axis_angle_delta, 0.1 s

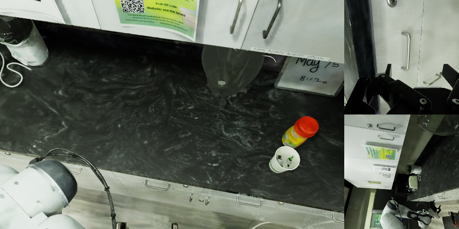R 360 369 -70, 76 -12 -64, -63 10 -77, 88. Camera 160 -94 1026, 44 0 -90, 1 -100 1

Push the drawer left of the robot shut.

done
